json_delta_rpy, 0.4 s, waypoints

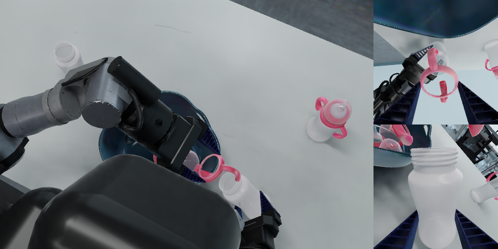R 271 -138 76, 78 37 -51, 61 -60 51, 60. L 276 -23 193, -1 -70 -71, 100 -6 5, 64. Camera 90 -62 1037, 28 14 -95, 44 -90 0

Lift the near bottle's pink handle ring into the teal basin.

{"right": {"position": {"x": 0.3, "y": -1.2, "z": 1.5}, "rotation": {"roll": 1.5, "pitch": -0.5, "yaw": -0.5}, "grip": 0.19}, "left": {"position": {"x": -0.7, "y": 22.1, "z": 7.5}, "rotation": {"roll": 0.0, "pitch": -0.4, "yaw": 0.8}, "grip": 0.23}}
